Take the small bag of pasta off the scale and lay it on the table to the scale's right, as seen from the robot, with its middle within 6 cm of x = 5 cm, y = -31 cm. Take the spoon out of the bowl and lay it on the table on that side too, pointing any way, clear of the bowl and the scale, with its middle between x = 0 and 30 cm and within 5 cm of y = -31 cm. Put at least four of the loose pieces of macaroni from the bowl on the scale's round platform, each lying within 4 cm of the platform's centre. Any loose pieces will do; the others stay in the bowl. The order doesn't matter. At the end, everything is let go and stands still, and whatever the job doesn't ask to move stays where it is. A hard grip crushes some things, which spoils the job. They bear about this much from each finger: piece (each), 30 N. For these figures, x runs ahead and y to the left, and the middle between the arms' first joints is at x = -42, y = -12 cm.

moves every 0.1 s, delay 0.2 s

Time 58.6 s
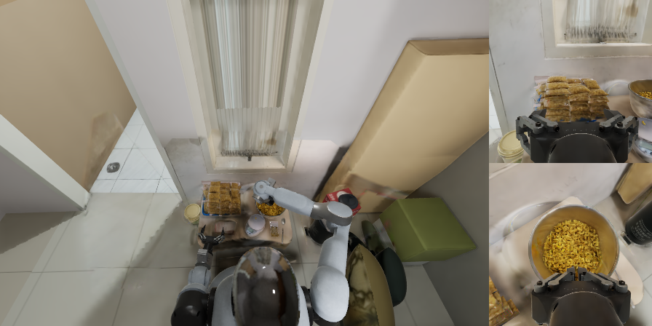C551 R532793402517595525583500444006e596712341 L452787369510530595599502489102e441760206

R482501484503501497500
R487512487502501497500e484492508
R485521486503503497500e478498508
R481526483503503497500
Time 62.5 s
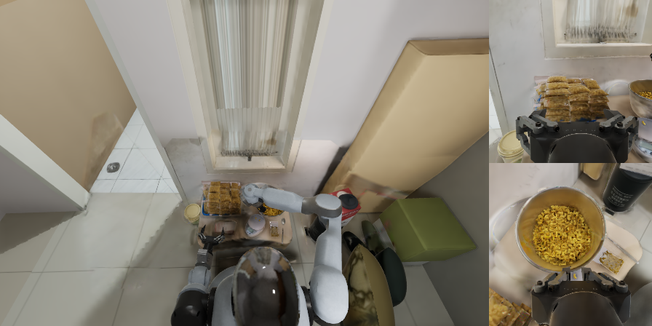C551 R525795395523596517554502416020e587704346 L452787369510530595599502489102e441760206

R520498516499507502500
R523500518498507503500
R532499523498509503500e511512493
R522499516499507502500e507512495
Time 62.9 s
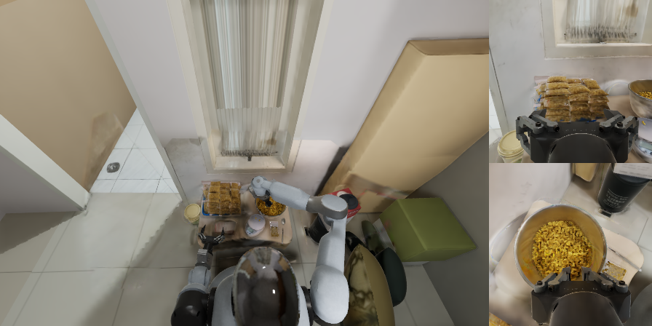C551 R534794402521597514546502411020e592705344 L452787369510530595599502489102e441760206

R518508513499508504500
R520515515498510504500
R528519519497513504500e499524495
R517512512498508503500e498522495
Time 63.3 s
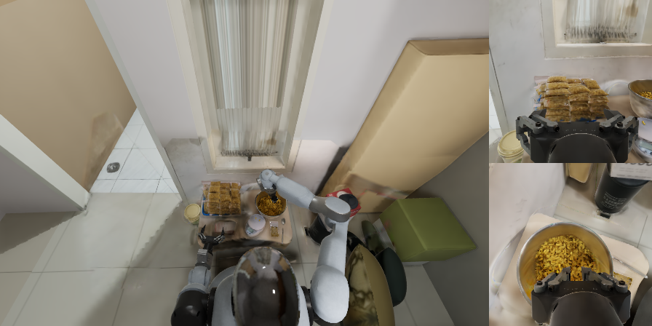C551 R543796410519598510536502407020e594709343 L452787369510530595599502489102e441760206

R504521502498507504500
R500530500499508504500
R502535499498509503500
R502526499498506502500e490526495
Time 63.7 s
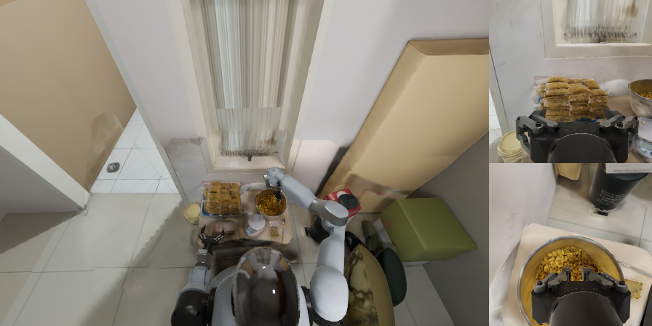C551 R549803414516599506525502403020e593716341 L452787369510530595599502489102e441760206

R500520500499504502500e491525494
R496520498498504503500
R499518498499503502500
R500513500
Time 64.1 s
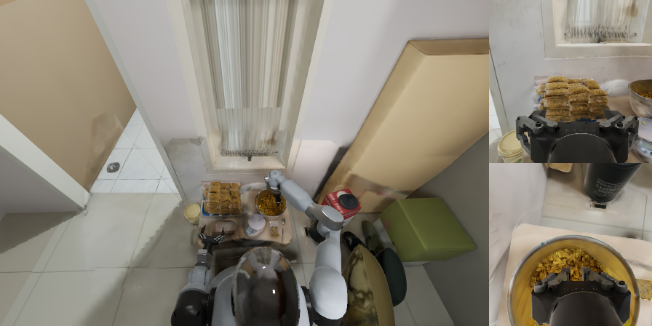C551 R550813414514599503517501401020e590724340 L452787369510530595599502489102e441760206

R501510499
R500508500
R499508500499501501500e494511497
R499507500e494511497
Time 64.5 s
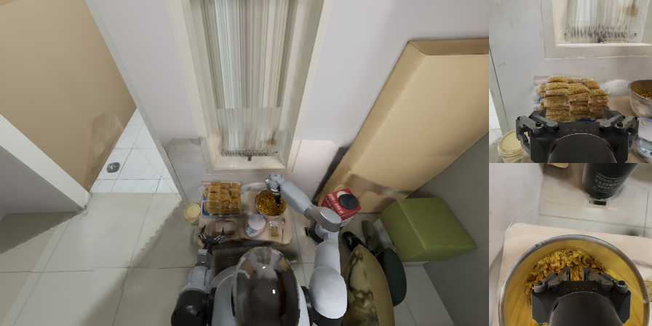C551 R550819414513599502515500401020e589728339 L452787369510530595599502489102e441760206

R497508498499502502500
R499507499
R500503500
hold
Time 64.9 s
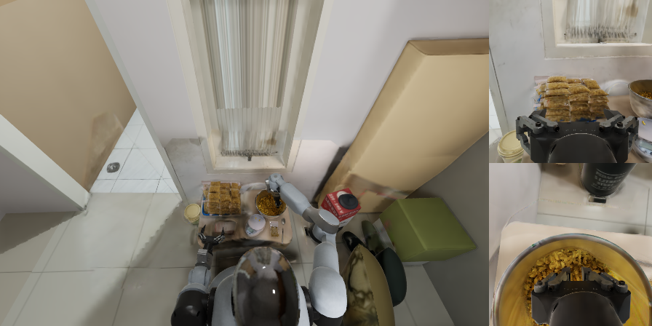C551 R550822414512599501514500401020e587730338 L452787369510530595599502489102e441760206

hold
hold
R499501500500501500486
R499501500500501500486
R499500500500500500491
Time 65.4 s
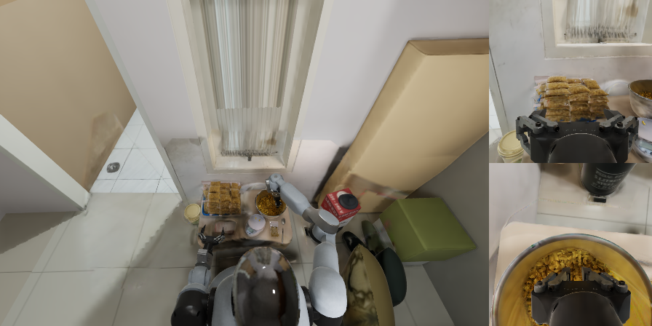C551 R550822414512599501514500401017e587731338 L452787369510530595599502489102e441760206

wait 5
R500499500500500500506
hold
R500492500
R501484500
R501474501
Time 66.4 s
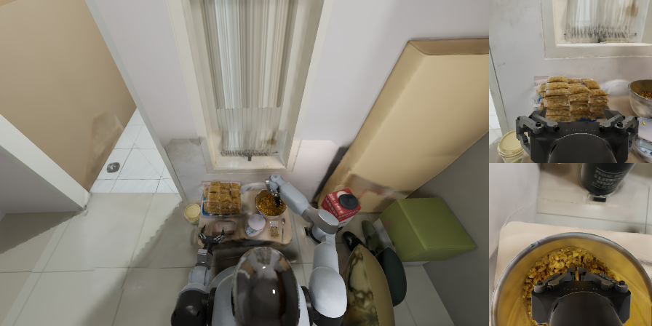C551 R550822414512599501514499401006e587730338 L452787369510530595599502489102e441760206

R500469501
R500479502
R500492502
hold
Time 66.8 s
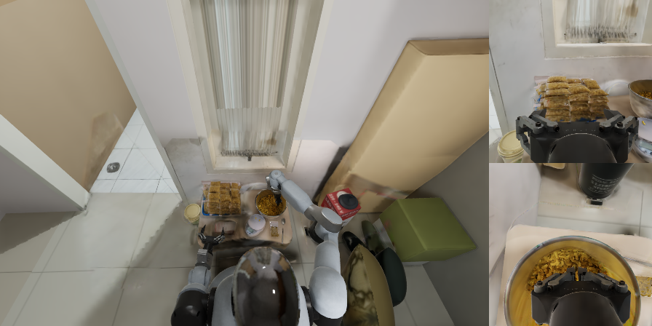C551 R550813414512599501514499401006e589727339 L452787369510530595599502489102e441760206

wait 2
R496490497500494499500
R492480495501489499500
R488473494503484497500
R485473491503482497500
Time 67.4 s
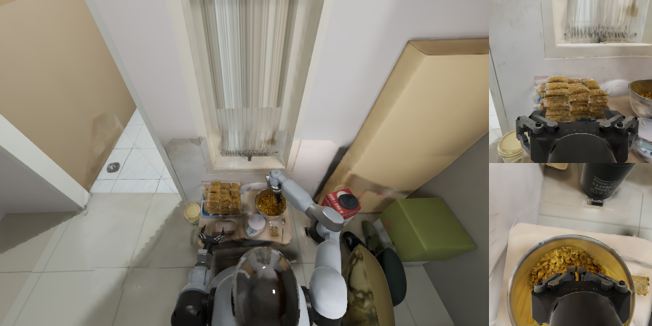C551 R549810413512599502518499402006e591724339 L452787369510530595599502489102e441760206

R480477488502480497500
R479481488502481497500
R476487485502481497500
R474491483502481497500
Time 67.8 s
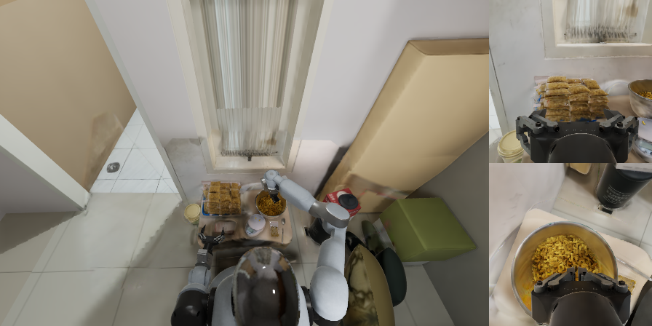C551 R542800409514599508542502409006e595717340 L452787369510530595599502489102e441760206

R471496481502481497500
R469499481502481497500
R467500480502481497500
R467500480502481497500
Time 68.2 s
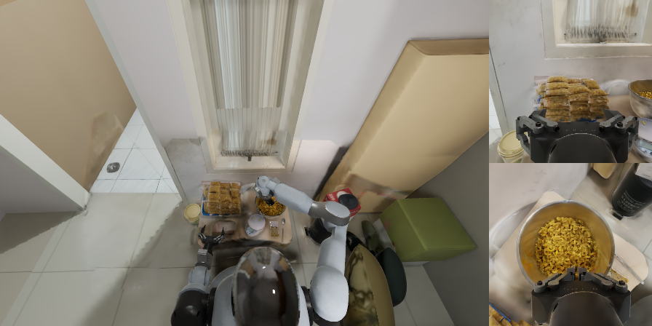C551 R532797402515598515564502423006e594714341 L452787369510530595599502489102e441760206

R469503481502481498500
R472506483502481498500
R477513484501484497500e489494506
R478520484501487498500e487495507
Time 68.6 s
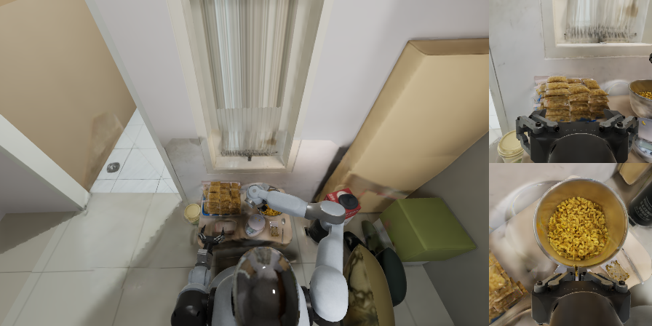C551 R520797395514597522582501443006e591714343 L452787369510530595599502489102e441760206

R486527490501493498500
R491532494
R494534494
R497524495
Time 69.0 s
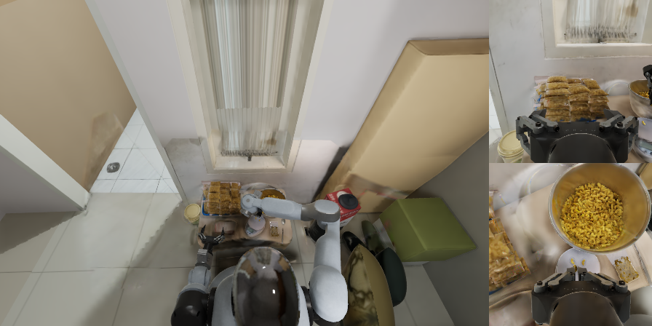C551 R512806390512596525590500456006e587714344 L452787369510530595599502489102e441760206

R499519497
R498518499
R499518498
R500515499
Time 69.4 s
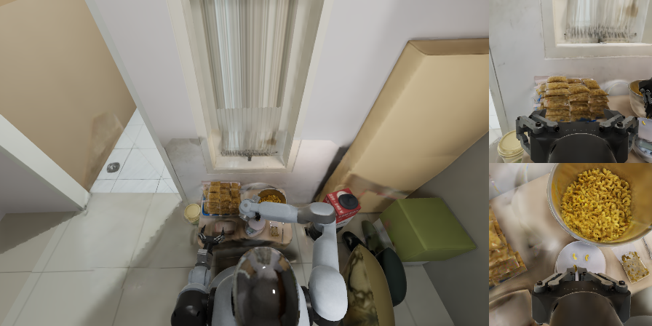C551 R510814389512596525590500456006e584718344 L452787369510530595599502489102e441760206

R500512500
R500510499
R499509499
R499509499
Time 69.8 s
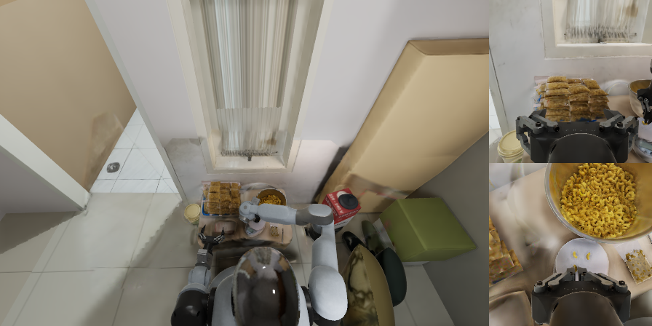C551 R510819388512596525589500455006e583721344 L452787369510530595599502489102e441760206

R500510500
R500508500
R500505500e498498501
R499502500
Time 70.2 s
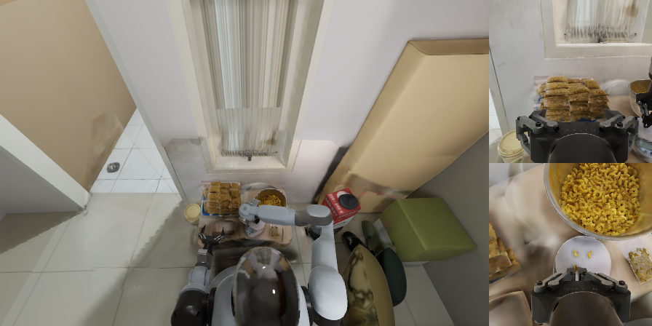C551 R510822388512596525589500455006e582722343 L452787369510530595599502489102e441760206

hold
hold
hold
hold
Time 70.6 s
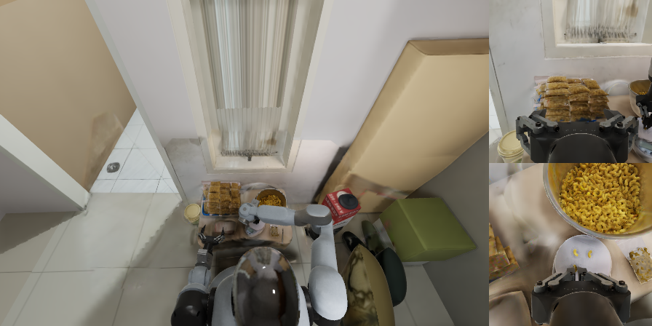C551 R510823388513596525590500456006e581722344 L452787369510530595599502489102e441760206

R500500500500500500515
R500499500500500500515
R501485501499502501512
R502471501498505502500
R503452507498508503500
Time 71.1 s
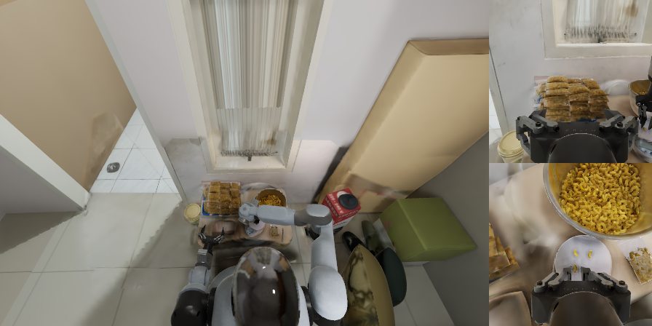C551 R510823388513596524589499455018e582721344 L452787369510530595599502489102e441760206

R504442510498509503500
R514447524498510503500
R524457533498512504500
R530481535498511503500e512499496
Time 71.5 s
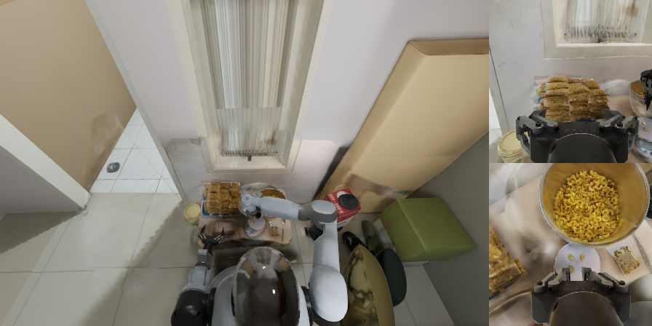C551 R512805390512598518584499446020e585715345 L452787369510530595599502489102e441760206

R528498533499509502500e506509495
R525511526497508502500
R518508517498505501500
R513517512498505501500
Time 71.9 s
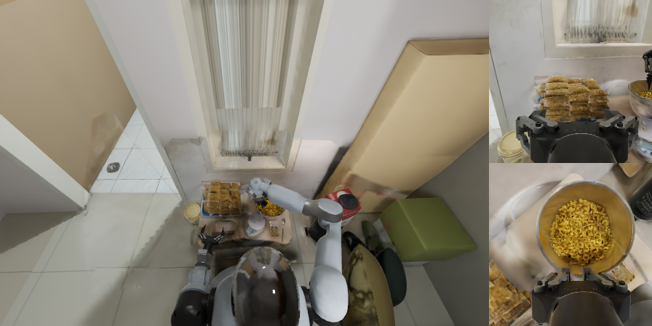C551 R522799403511598514576501435020e588713344 L452787369510530595599502489102e441760206

R509528511498506502500
R512533510497507502500e493525495
R509524506498505501500e494523495
R504521502498503501500
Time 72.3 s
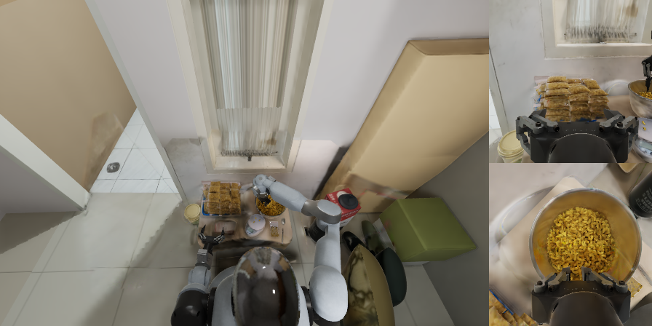C551 R528806409510599511571501429020e587716344 L452787369510530595599502489102e441760206

R501519501
R503518501499502500500
R503515501
R503513500e497513496
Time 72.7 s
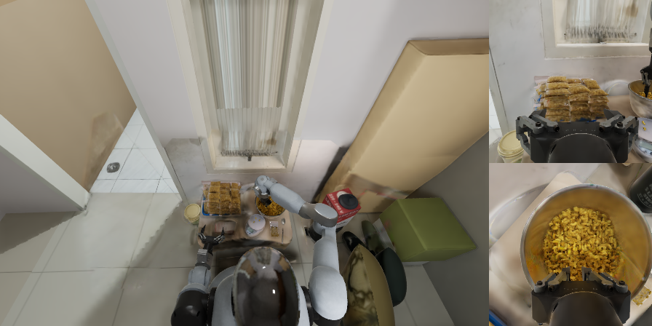C551 R529814411509599509568500427020e585723342 L452787369510530595599502489102e441760206

R502511500e498513495
R499510498
R500508500499501501500
R501508501
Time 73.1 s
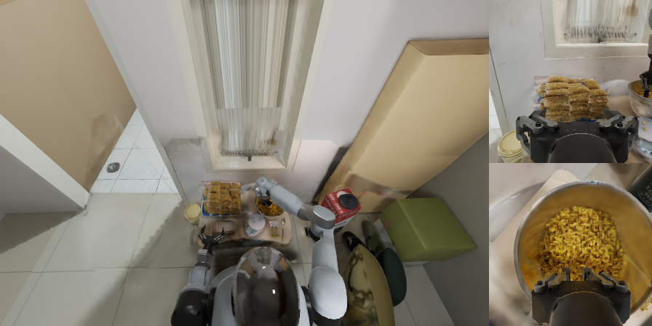C551 R530818411510599508567499426020e584726341 L452787369510530595599502489102e441760206

R501508500
R500505499
R500503499
hold
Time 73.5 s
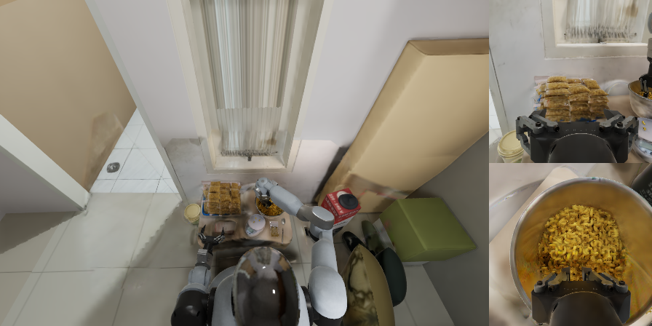C551 R531821412509599508567500425020e583727341 L452787369510530595599502489102e441760206

hold
hold
R500501499500500500485
R500500499500500500485
R500500500500500500491
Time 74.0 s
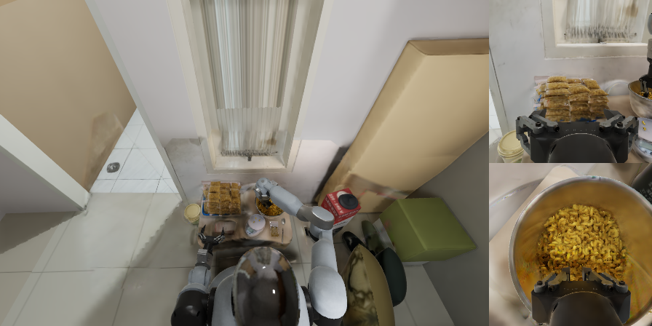C551 R531821412509599508567499425018e583728341 L452787369510530595599502489102e441760206

hold
hold
hold
R500500500500501500506
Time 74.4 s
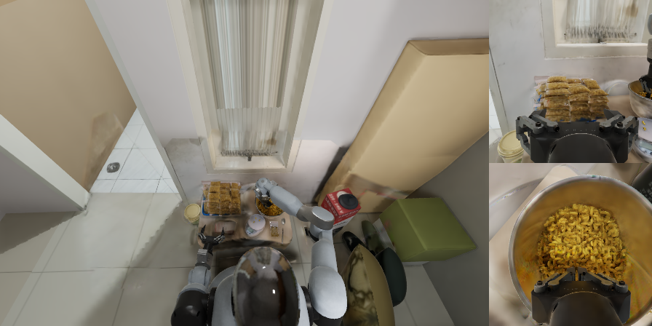C551 R531822412509599508567499426006e583728341 L452787369510530595599502489102e441760206

hold
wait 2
R500492500
R500485500
R499473502
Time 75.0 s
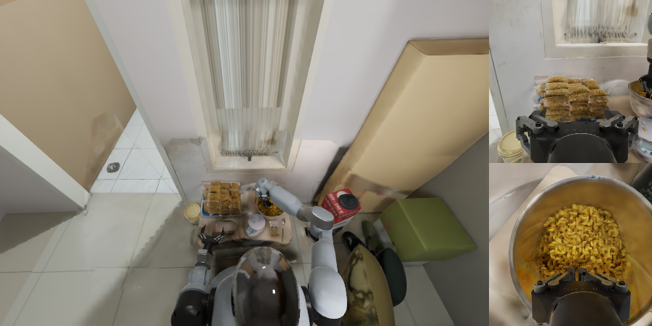C551 R531821412510599507566499425006e583727341 L452787369510530595599502489102e441760206

R499466502
R499477503
R499491502
R500499500
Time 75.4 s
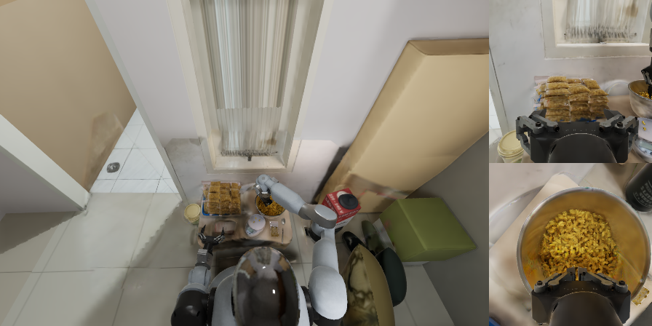C551 R531812411510599507566499425006e585724342 L452787369510530595599502489102e441760206

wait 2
R497489495502498499500
R495479491504496497500
R488469482507493494500
R483464473509491492500
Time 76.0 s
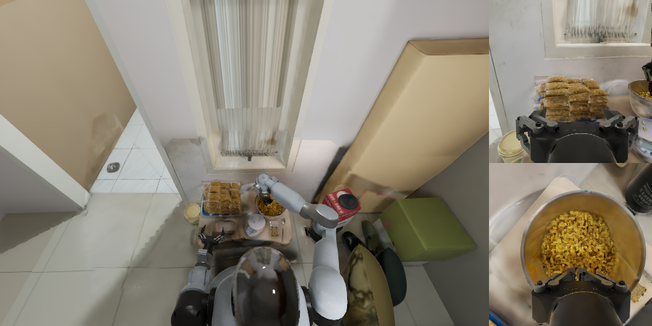C551 R530809410511599509567500426006e586722342 L452787369510530595599502489102e441760206

R478475468509491492500
R482487469508491492500
R484495471506492492500
R485506473505493494500e488483508
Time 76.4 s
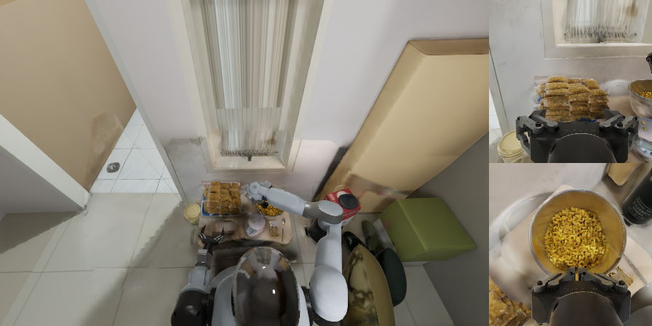C551 R524798400519596522573501432006e589714344 L452787369510530595599502489102e441760206

R485516475505494495500
R489520478504495495500
R491527483501497497500
R496533489e490510501
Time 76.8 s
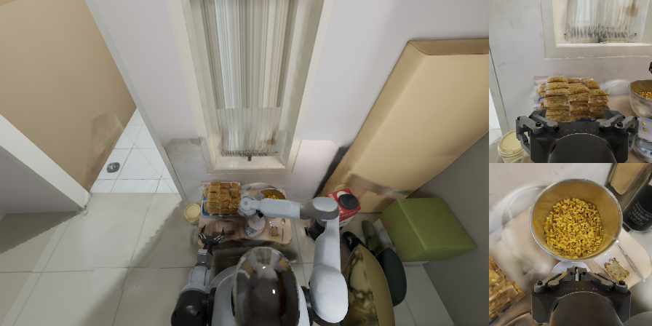C551 R518801390524592531578501438006e585710346 L452787369510530595599502489102e441760206

R499533493e492510500
R500522496
R500518497
R500516498
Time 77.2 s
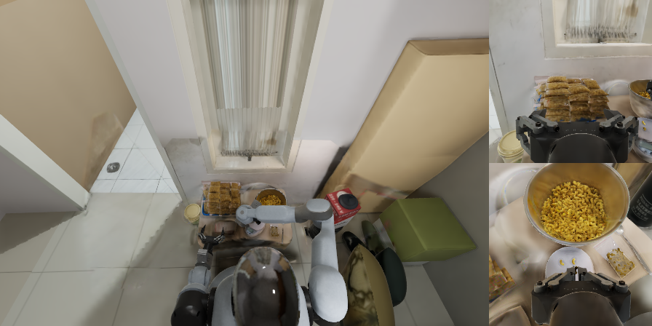C551 R516812386525591532579499439006e581713347 L452787369510530595599502489102e441760206

R500516497
R500513498
R500511499
R500509500
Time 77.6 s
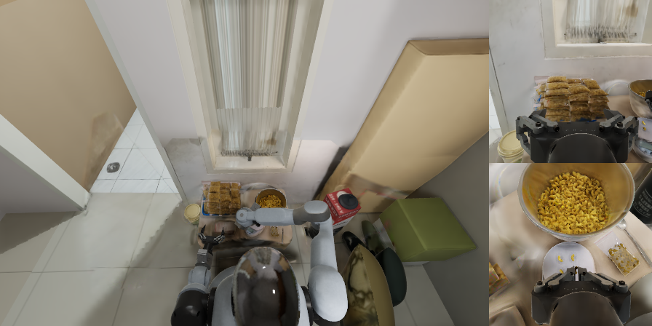C551 R516818385525591532579499439006e579717346 L452787369510530595599502489102e441760206

R500509500
R500509499
R500509499
R499506499
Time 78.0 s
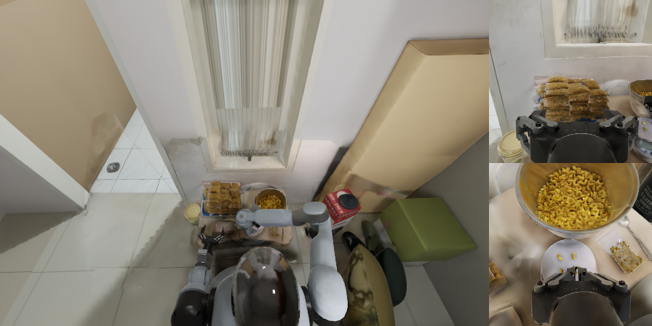C551 R516821385525591532579499439006e579718346 L452787369510530595599502489102e441760206

R500503500
hold
hold
hold
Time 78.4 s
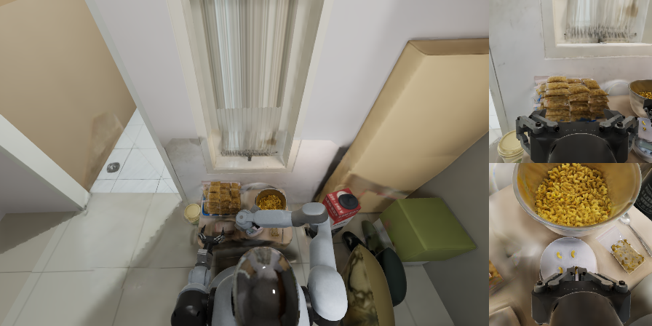C551 R516823385525591532579499439006e578719345 L452787369510530595599502489102e441760206

R500500500501500500515
R500500500500500500515
R498486498500500500515
R498472497500500501508
R490456492501500501540
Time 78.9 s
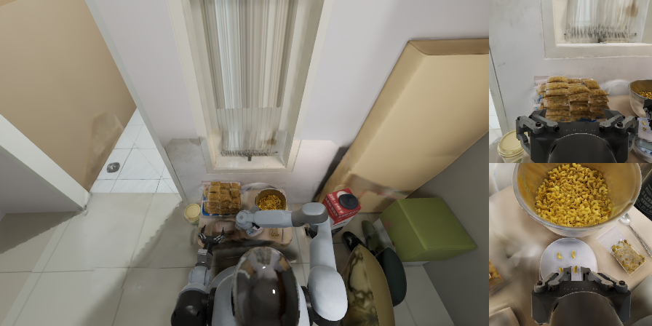C551 R516823385526591532579499439019e578719346 L452787369510530595599502489102e441760206

R486447486501500501540
R482452485501499501540
R485461489501499501540
R492479495501499500535
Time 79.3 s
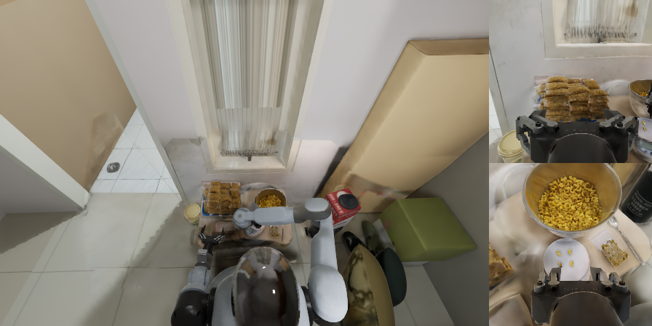C551 R513807380526592531579499438058e579711348 L452787369510530595599502489102e441760206

R498491501501499500523
R501498500500500500509
hold
hold
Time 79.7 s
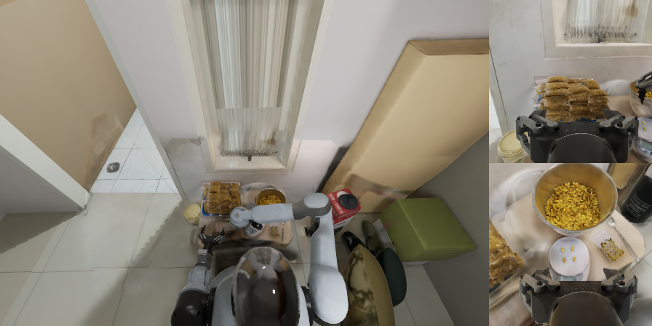C551 R510800377525592532579500439098e577704349 L452787369510530595599502489102e441760206

hold
hold
hold
hold
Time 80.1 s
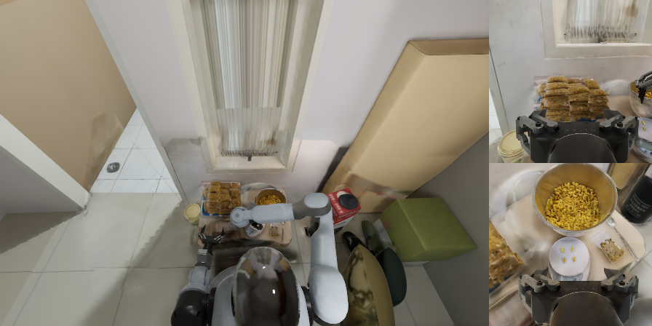C551 R510800377525592532579500439099e577704349 L452787369510530595599502489102e441760206

hold
hold
hold
hold
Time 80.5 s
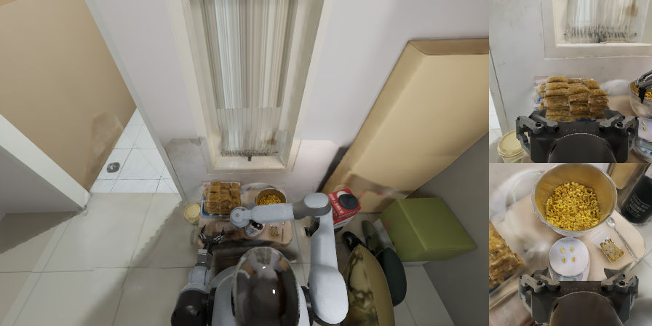C551 R510800377525591532579500439099e577704349 L452787369510530595599502489102e441760206

hold
hold
hold
hold
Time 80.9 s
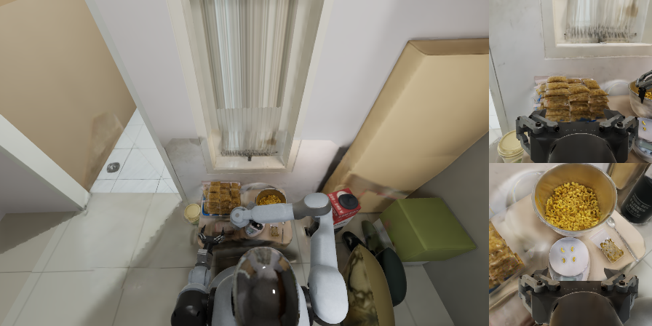C551 R510800377525592532579500439099e577704349 L452787369510530595599502489102e441760206

done
